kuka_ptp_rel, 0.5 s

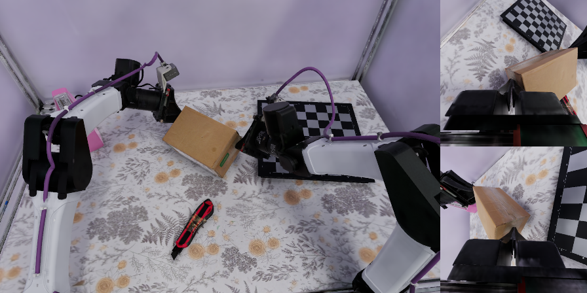R joints 24 97 50 15 -1 42, 405 -95 101, 77 37 -52, -1 -81 -59, 0. L joints -13 143 121 -28 55 23, 534 56 91, 18 -88 -44, -89 -34 31, 0. Camera -105 -3 718, 63 -5 -77, -9 -100 -1

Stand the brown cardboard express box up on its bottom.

R: PTP_REL {A1 -1.00, A2 3.35, A3 3.89, A4 3.55, A5 -9.25, A6 -11.51}
L: PTP_REL {A1 3.01, A2 -17.36, A3 -27.05, A4 21.73, A5 -2.65, A6 -11.05}
